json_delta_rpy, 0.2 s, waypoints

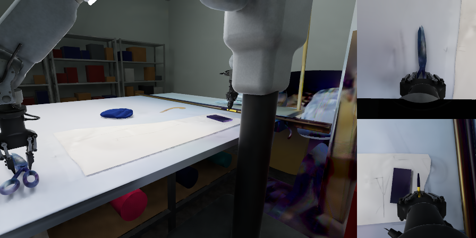R 339 -329 63, 13 -1 -99, -3 -100 1, 9. L 310 746 25, 14 1 -99, 14 -99 1, 33. Camera -350 724 297, 73 -64 -24, -66 -75 0

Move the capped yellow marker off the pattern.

{"right": {"position": {"x": -12.0, "y": -69.0, "z": -3.1}, "rotation": {"roll": 0.0, "pitch": -0.4, "yaw": -5.3}, "grip": 0.00}, "left": {"position": {"x": 0.7, "y": 4.2, "z": -9.8}, "rotation": {"roll": 0.3, "pitch": 0.1, "yaw": -0.3}, "grip": 0.00}}
